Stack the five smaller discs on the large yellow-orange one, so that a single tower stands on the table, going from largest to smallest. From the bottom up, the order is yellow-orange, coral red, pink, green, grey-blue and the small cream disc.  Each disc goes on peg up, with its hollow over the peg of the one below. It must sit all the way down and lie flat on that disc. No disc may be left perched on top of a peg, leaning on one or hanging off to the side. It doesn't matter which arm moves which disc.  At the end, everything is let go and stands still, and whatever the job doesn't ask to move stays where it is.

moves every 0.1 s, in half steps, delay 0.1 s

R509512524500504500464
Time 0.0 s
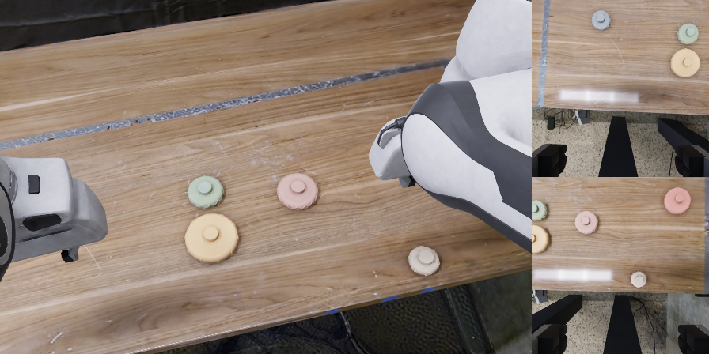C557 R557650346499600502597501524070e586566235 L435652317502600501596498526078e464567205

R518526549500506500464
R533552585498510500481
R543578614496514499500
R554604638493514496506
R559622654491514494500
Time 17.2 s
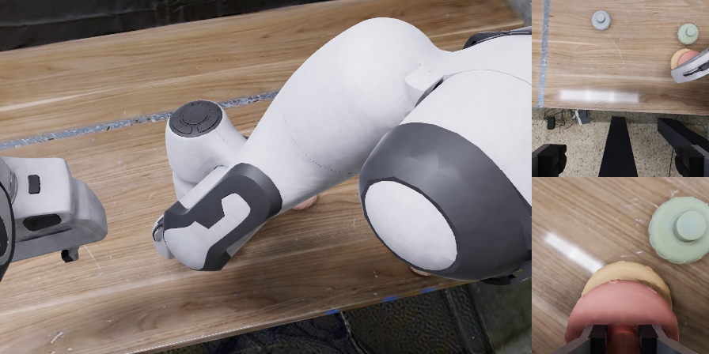C557 R479715361499600498569502572020e542582309 L435652317502600501596498526078e464567205

R500492508505502495490
R499494504
hold
R501498496
R503498497
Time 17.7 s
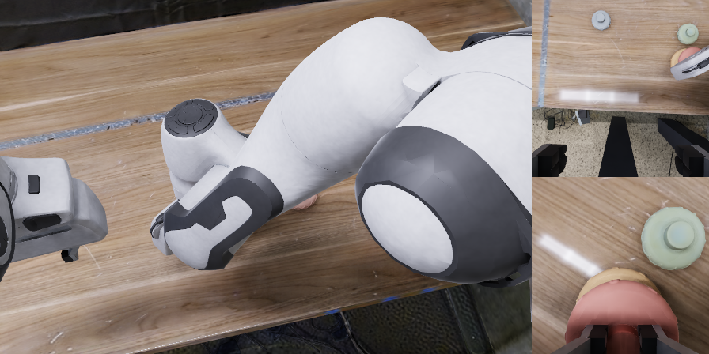C557 R479714363500600501570499572020e542582309 L435652317502600501596498526078e464567205

R504498499
R504498501
hold
hold
hold
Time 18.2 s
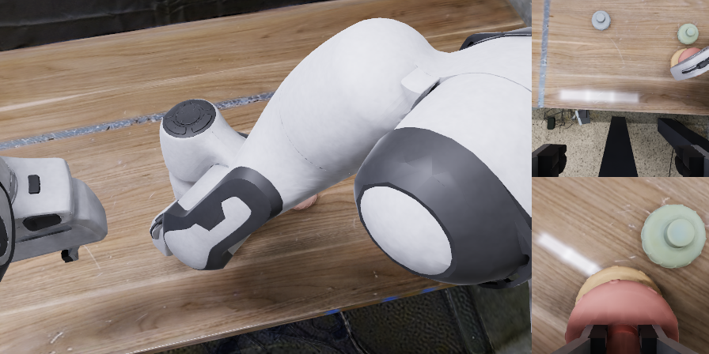C557 R479714363501600500570499572020e542582308 L435652317502600501596498526078e464567205

hold
R493498505
R486500509
R483504511
R481510510
R485514505
R487516503
R489518502
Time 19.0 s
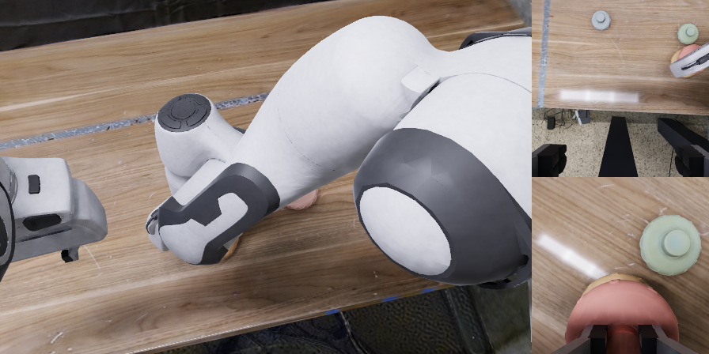C557 R478713364501600501570499572020e542582309 L435652317502600501596498526078e464567205

R491518502
R493516503
R493516503
R493514503
R494510501
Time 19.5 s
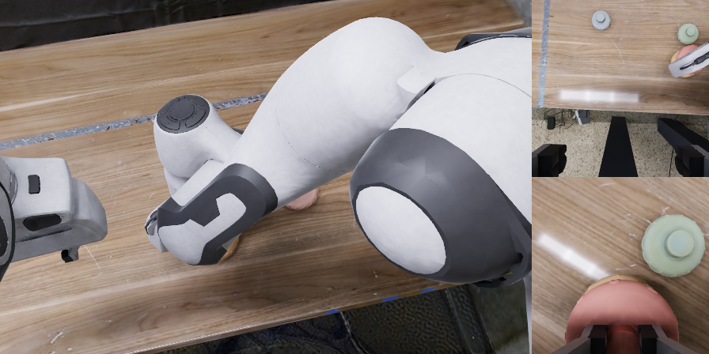C557 R477714364501600500570499572020e541583309 L435652317502600501596498526078e464567205

R496506501
hold
hold
hold
hold
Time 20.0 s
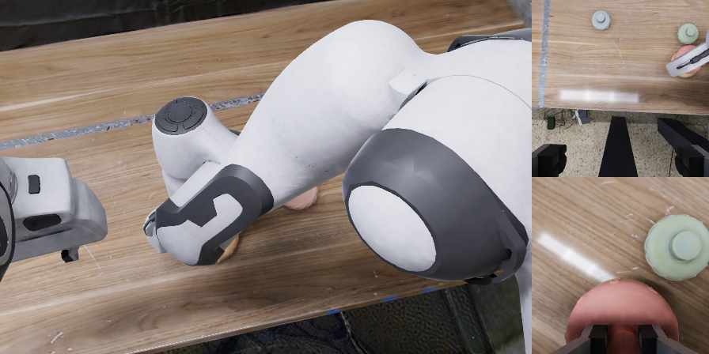C557 R476715365501600500570499572020e540584310 L435652317502600501596498526078e464567205

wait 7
R502498498
R502498498
R503498497
R503498497
R503498497
R503504497
R503512497
R503520497
R502526498
R505524497
R505522495
R505518497
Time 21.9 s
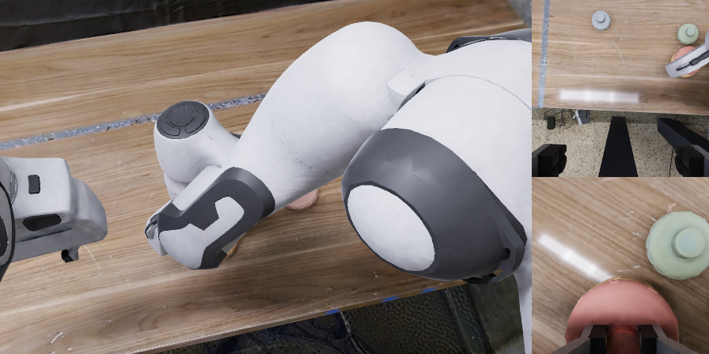C557 R477716364501600501570499572020e540584310 L435652317502600501596498526078e464567205

R504516499
R502514500
R502514502
R502512502
R500510502
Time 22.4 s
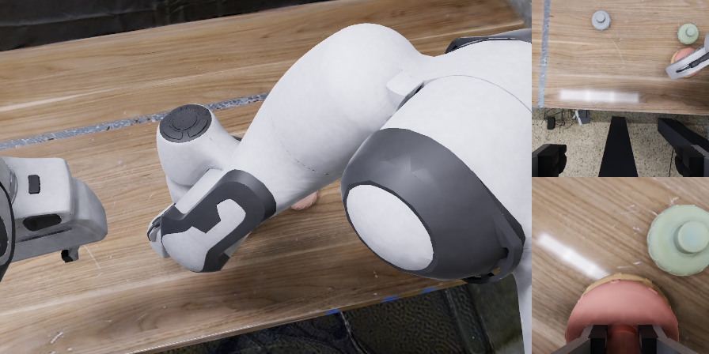C557 R478718363501600500570499572020e540585310 L435652317502600501596498526078e464567205

R498506502
R498504502
R498504502
R498502502
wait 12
R498500502500500500522
R498500502500500500522
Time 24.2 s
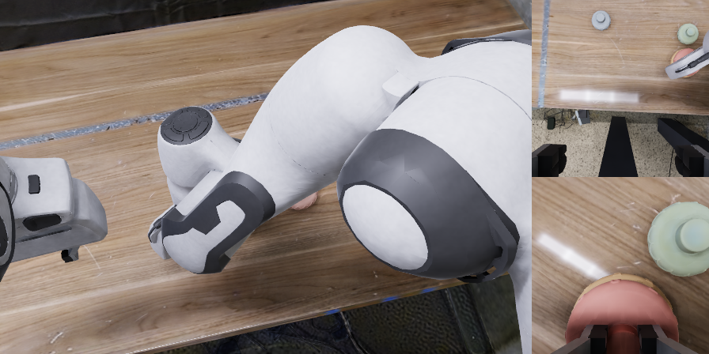C557 R478718363501600501570499572020e539585311 L435652317502600501596498526078e464567205

R500500502498500500521
hold
R505500497
R505498497
R505498497
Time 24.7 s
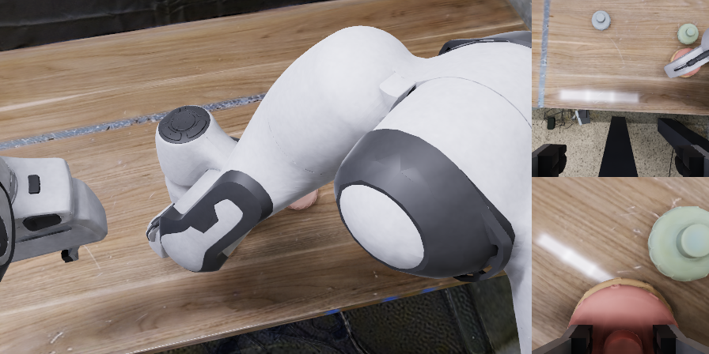C557 R477719364501600500570499572041e539586311 L435652317502600501596498526078e464567205

R505498497
R508484493
R510472490
R510450492
R508430491
R520420500500504502500
R533416507499508504500
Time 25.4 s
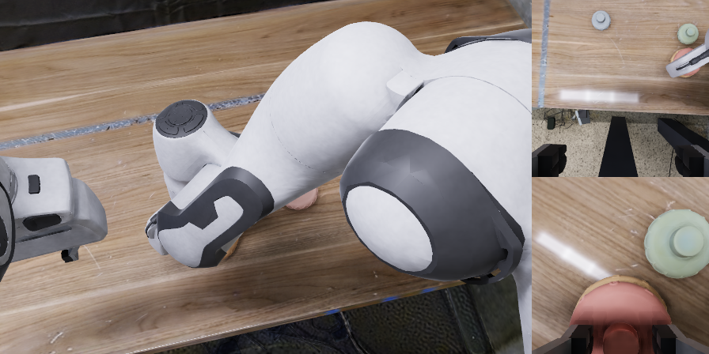C557 R477714365503600500570498572041e541583310 L435652317502600501596498526078e464567205

R568434525499516504500
R596454537499522504500
R624474551499526504500
R638488560499528504500
R643498566499528506500
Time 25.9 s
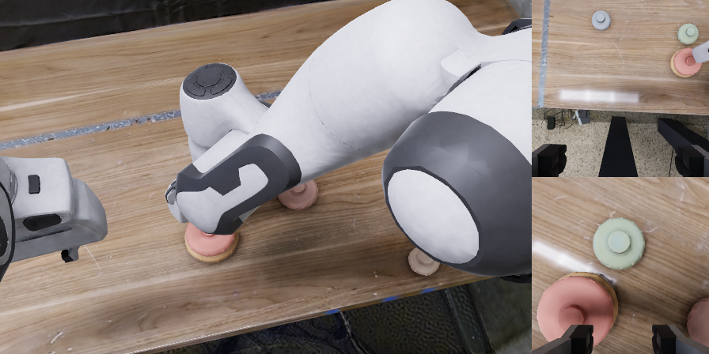C557 R495707377504600500581497559041e549579309 L435652317502600501596498526078e464567205

R639502567499526506500
R618512558501524506500
R598520548503522507500
R560532527502514509500
R532542513502508509500
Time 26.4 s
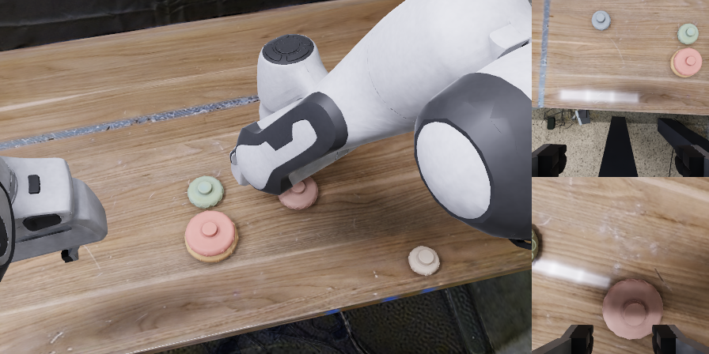C557 R516710388504600499589497546041e554579313 L435652317502600501596498526078e464567205

R510534502503502507500
R500522498503498507500
R498508500503498507500
R498498502503498507500
R498494502503498507500
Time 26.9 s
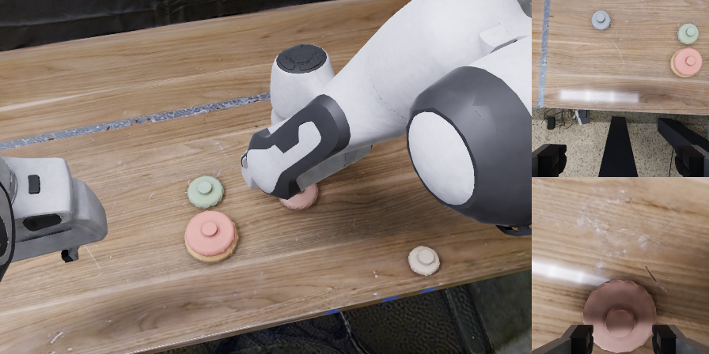C557 R517715388503600499590498544041e554582316 L435652317502600501596498526078e464567205

R498494502503498507500
R500494500
R501496496
R503498495
R504498493
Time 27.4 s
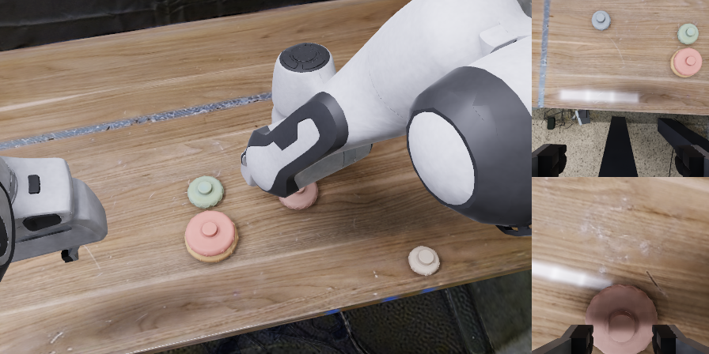C557 R516714389500600500589500545041e554582316 L435652317502600501596498526078e464567205

R503498495
R503496495
R503494497
R502494498
R500494498
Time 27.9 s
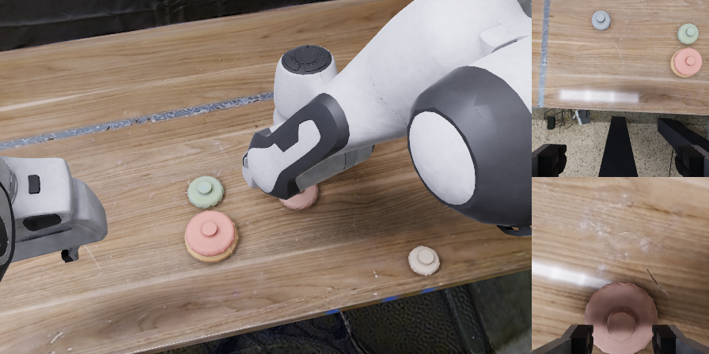C557 R517714388500600500589500545041e555581316 L435652317502600501596498526078e464567205

R498496498
hold
hold
hold
hold
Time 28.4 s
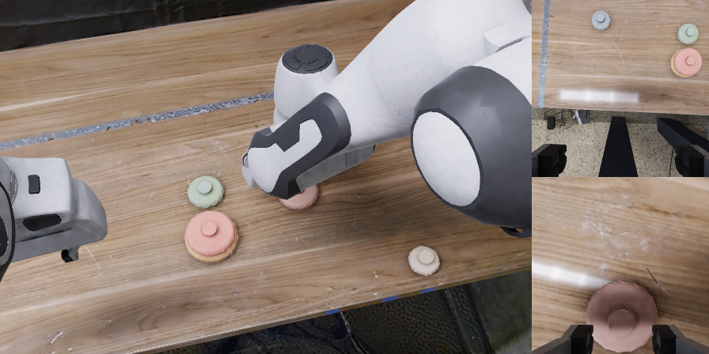C557 R517714388500600500589500545041e555581316 L435652317502600501596498526078e464567205

hold
R502518500
R502534498
R502546500
R502556502
R499554504
R499550506
R498536508
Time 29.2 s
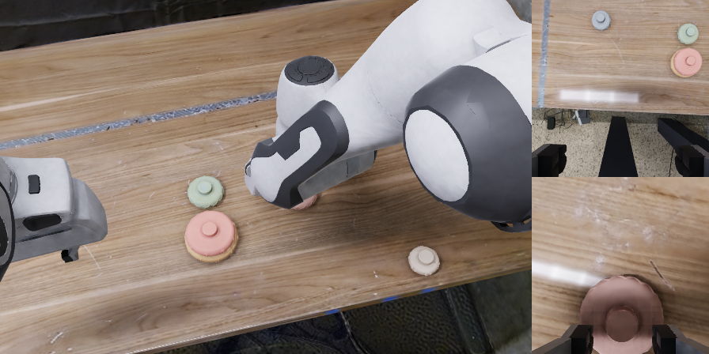C557 R518720386500600499589500545041e554583318 L435652317502600501596498526078e464567205

R497524512
R497516514
R495514513
R495514513
R495514513
R496514511
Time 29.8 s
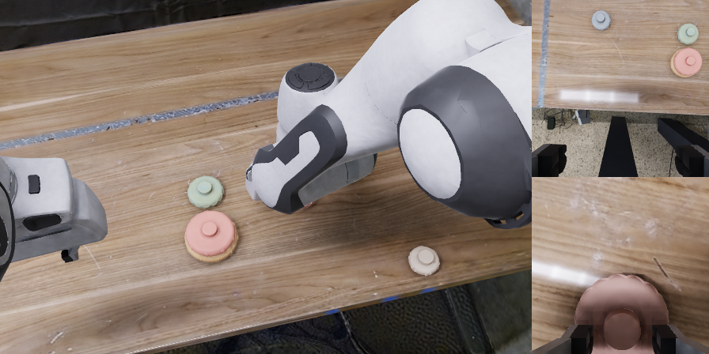C557 R518721386500600499589500545041e554584319 L435652317502600501596498526078e464567205

R496512511
R498508510
R498504508
R499500504
hold
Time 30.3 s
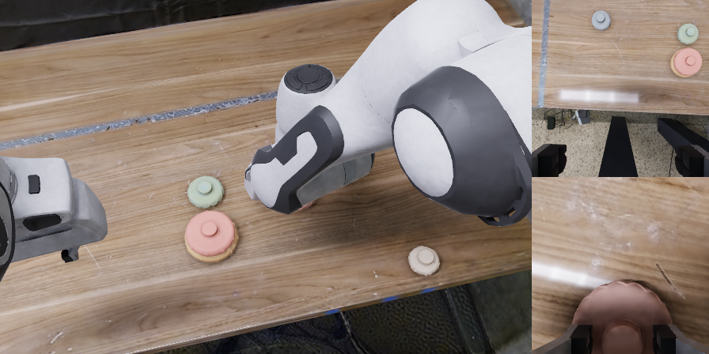C557 R517723387500600500589500545041e553586320 L435652317502600501596498526078e464567205

hold
hold
hold
hold
R502500498500500498460
R502500498500500498460
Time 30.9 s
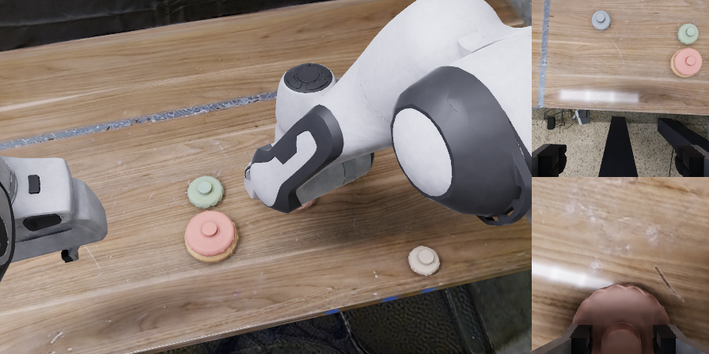C557 R517723388500600500589500545025e553586320 L435652317502600501596498526078e464567205

R503502495500500498475
R503502495498500498480
R503502495498500498480
R503502495498500498480
R501486494
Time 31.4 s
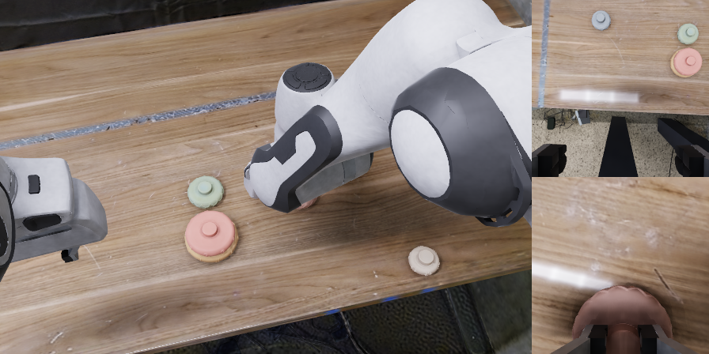C557 R517723388500600500589500545020e553586320 L435652317502600501596498526078e464567205

R499470494
R487444485498496500490
R472420478500492500490
R437402460500486500490
R407394439500480502490
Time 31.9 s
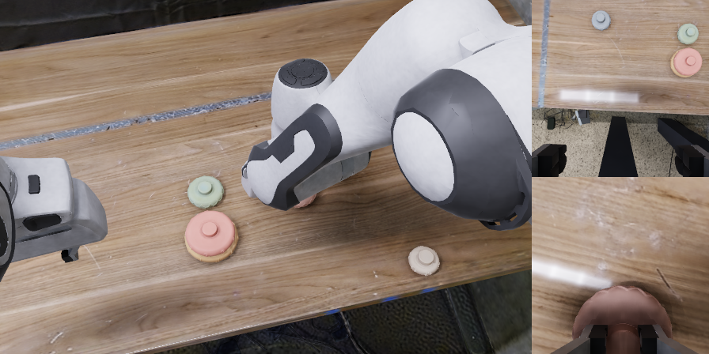C557 R514718387501600500587499549020e552583317 L435652317502600501596498526078e464567205

R382402419500476502490
R373414407500474502490
R372434403500472500490
R373448403500472500490
R392478420500476500490
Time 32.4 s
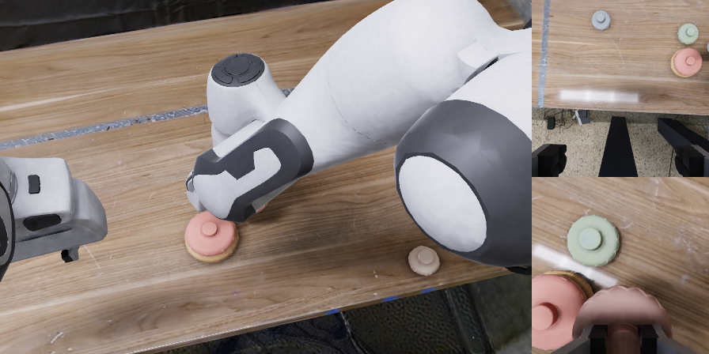C557 R489706372500600500576500565020e548578308 L435652317502600501596498526078e464567205

R409502438500480500490
R444520465500488500490
R468534489500494500490
R483528504
R488516510
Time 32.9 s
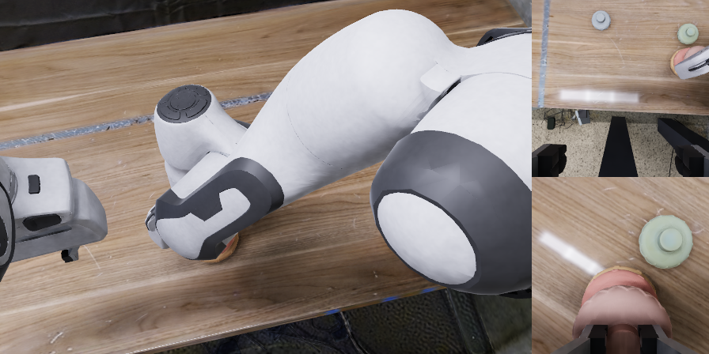C557 R479710363502600499569499572020e543580306 L435652317502600501596498526078e464567205

R487500512
R488490510
R490486510
R490486508
R493488505
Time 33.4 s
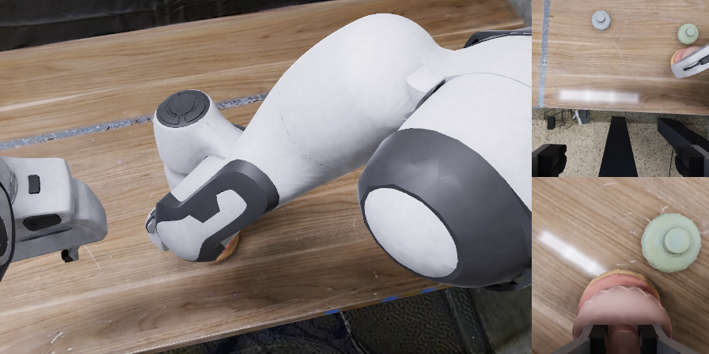C557 R478711364502600500569499572020e542581308 L435652317502600501596498526078e464567205

R496492501
R498494500
R500496498
R501496496
R502496498
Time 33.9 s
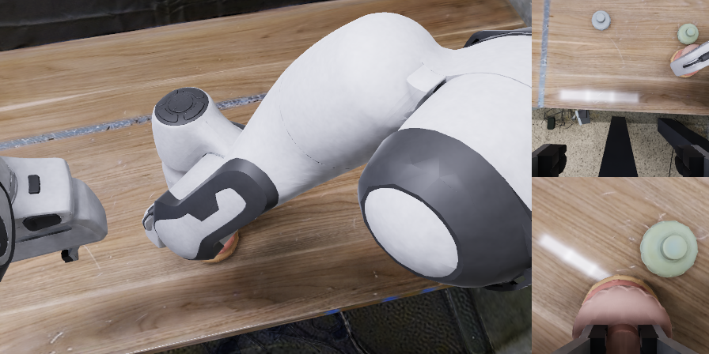C557 R477710364501600500570499572020e542581308 L435652317502600501596498526078e464567205

R502496498
R502496498
R502496498
R503498497
R503498497
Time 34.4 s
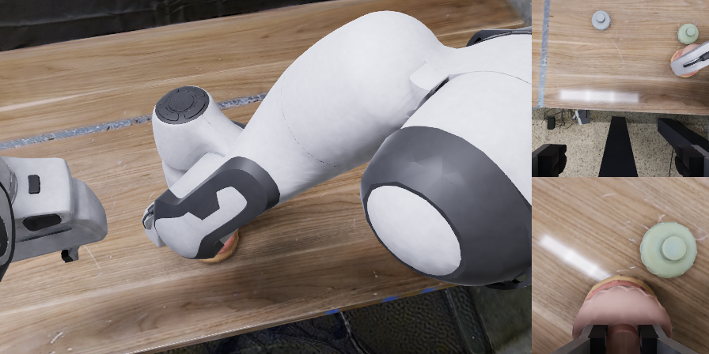C557 R477710365500600500570500571020e543581308 L435652317502600501596498526078e464567205

R503500497
R505500497
R505500497
R505500497
R505500497
R503500497
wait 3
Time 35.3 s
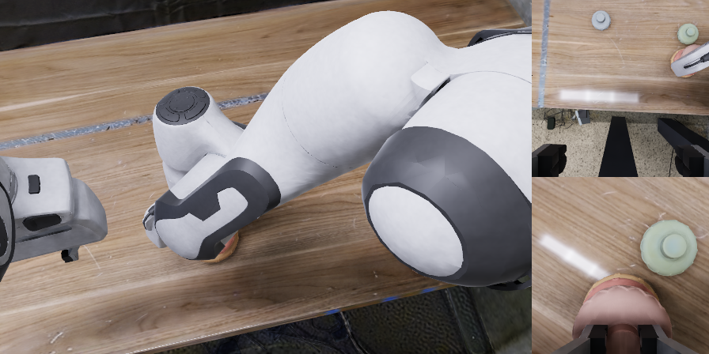C557 R477710364501600500570499572020e543581308 L435652317502600501596498526078e464567205

hold
R498506502
R496512501
R496518501
R496524501
R493530503
R493534503
R495530503
R498526502
R497522503
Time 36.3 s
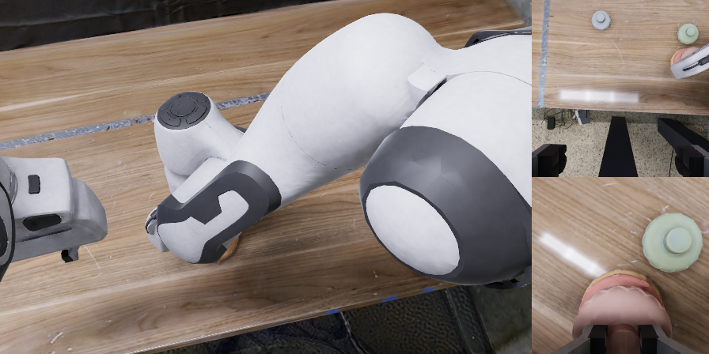C557 R478712363501600499569500572020e542581308 L435652317502600501596498526078e464567205

R497518505
R496516507
R496516507
R496516507
R496516507
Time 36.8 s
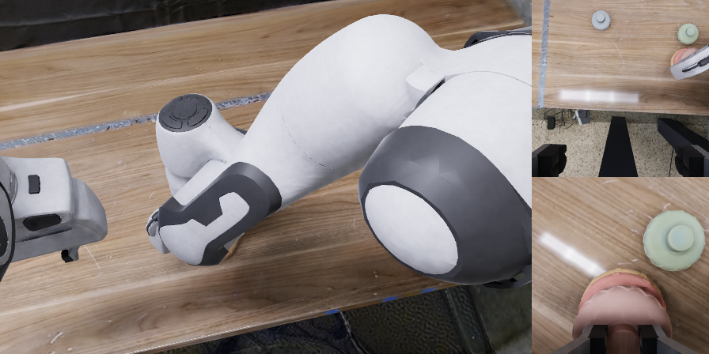C557 R478713363501600500570500572020e542582308 L435652317502600501596498526078e464567205

R497514505
R497510503
R495504503
R495502503
R495502503
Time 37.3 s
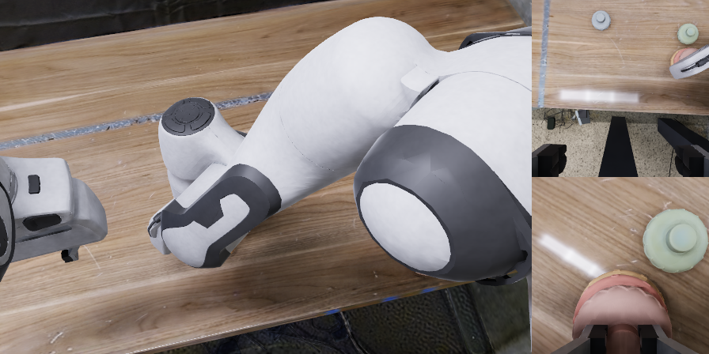C557 R478714363500600500570500571020e542583309 L435652317502600501596498526078e464567205

R495502503
R495502503
R495500503
R497498503
R498498502
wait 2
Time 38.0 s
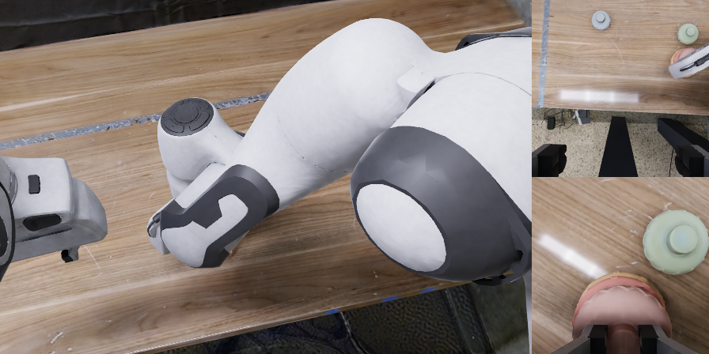C557 R478714364500600500570500571020e541583309 L435652317502600501596498526078e464567205

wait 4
R500498498500500500522
R500498498500500500522
R500498498500500500521
hold
hold
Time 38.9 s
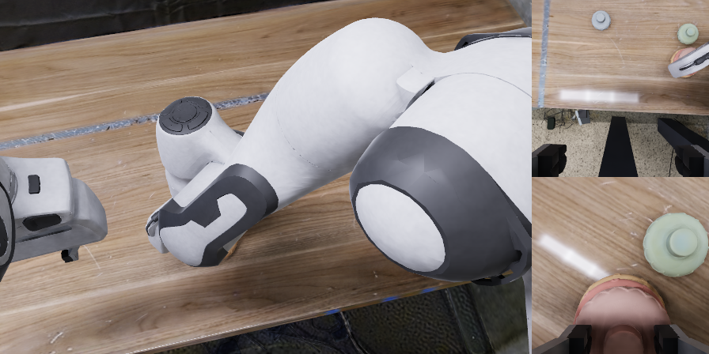C557 R477714364500600500570500572041e541583309 L435652317502600501596498526078e464567205

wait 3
R505486495
R508474491
R508452491
R508432491
R504422509500502500500
R501420525500504502500
